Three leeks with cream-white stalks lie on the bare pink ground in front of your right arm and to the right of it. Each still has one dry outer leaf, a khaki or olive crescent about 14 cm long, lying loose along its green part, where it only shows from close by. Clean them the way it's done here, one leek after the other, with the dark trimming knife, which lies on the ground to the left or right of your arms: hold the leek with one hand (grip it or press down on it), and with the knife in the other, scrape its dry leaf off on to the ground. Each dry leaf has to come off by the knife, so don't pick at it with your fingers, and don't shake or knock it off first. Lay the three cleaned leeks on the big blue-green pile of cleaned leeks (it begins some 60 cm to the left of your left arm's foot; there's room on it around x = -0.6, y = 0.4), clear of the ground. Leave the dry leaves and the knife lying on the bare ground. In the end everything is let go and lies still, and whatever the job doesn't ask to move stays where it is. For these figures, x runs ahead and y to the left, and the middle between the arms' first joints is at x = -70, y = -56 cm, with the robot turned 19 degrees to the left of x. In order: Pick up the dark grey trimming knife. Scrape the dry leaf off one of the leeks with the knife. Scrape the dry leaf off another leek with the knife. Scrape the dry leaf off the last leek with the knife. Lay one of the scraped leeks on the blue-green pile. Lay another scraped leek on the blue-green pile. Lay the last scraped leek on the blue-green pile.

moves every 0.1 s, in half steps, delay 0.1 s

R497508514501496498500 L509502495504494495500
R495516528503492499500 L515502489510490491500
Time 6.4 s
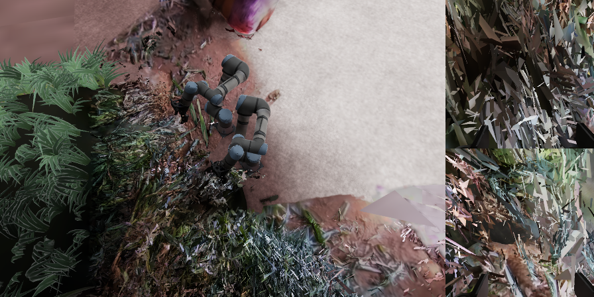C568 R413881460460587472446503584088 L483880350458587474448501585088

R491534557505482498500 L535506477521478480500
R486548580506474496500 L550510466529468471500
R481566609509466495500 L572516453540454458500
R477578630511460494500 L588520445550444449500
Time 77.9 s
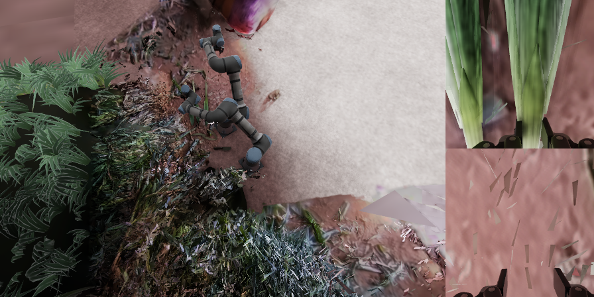C568 R481966701500600499400500502051 L409991587492593535403501477023

L546330389487500499490
L568338355487500499490
L586352332490500498490
L599366313490500498490
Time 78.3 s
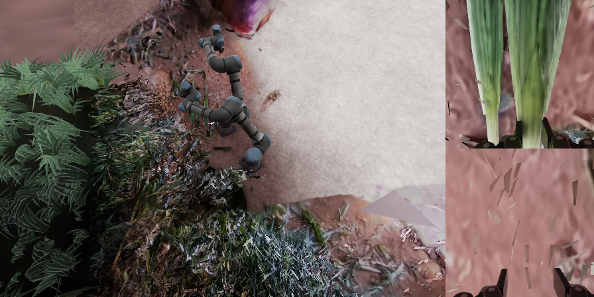C568 R481966701500600500400500502051 L414972575493595531403500477023

L608376302490500498490
L611384294490500498490
L614388293490500498490
L613390291490500498490
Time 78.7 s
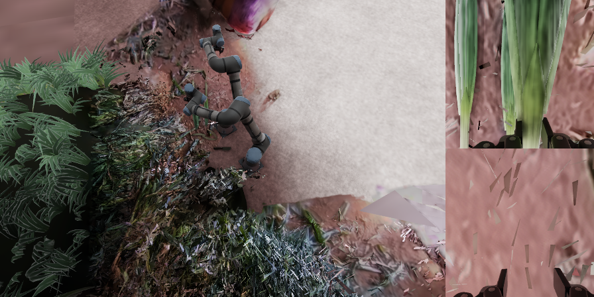C568 R481966701500600500400500502051 L426956552494596526403500477023

L611392288490500498490
L610394287490500498490
L608396287490500498490
L604398285492500499490
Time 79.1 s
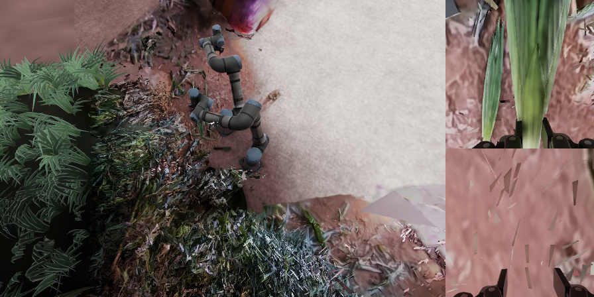C568 R481966701500600500400500502051 L440943526495597522403500477023

L603398283492500499490
L599400281494500500490
L598402279494500500490
L594404277494500500490
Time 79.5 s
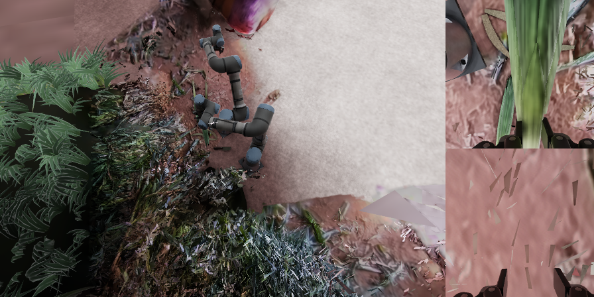C568 R481966701500600500400500502051 L452930500496598519403500477023

L592408276494500500490
L591412274494500500490
L589416273494500500490
L589422269494500500490
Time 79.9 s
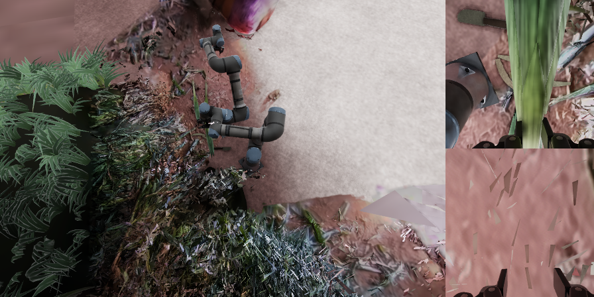C568 R481966701500600500400500502051 L463919473496599516403500477023

L589426269494500500490
L588434266
L589442264
L587450263
